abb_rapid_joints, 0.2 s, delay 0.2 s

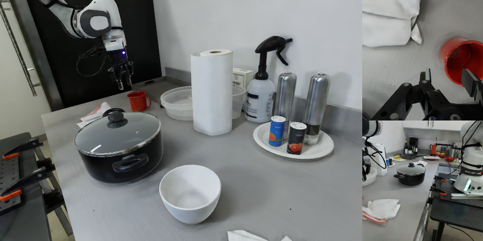R joints 35 31 -14 -111 11 144 82, 590 234 141, 4 4 -100, 93 37 5, 48. Camera 262 -668 396, 50 74 -44, 80 -59 -9
MoveAbsJ [34.7,31.0,-13.9,-111.4,11.1,143.6,82.1], vmax, fine, tool0;
g_MoveTo 48.1;

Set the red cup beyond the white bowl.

MoveAbsJ [35.2,35.1,-14.7,-106.1,10.2,141.0,84.3], vmax, fine, tool0;
g_MoveTo 47.6;
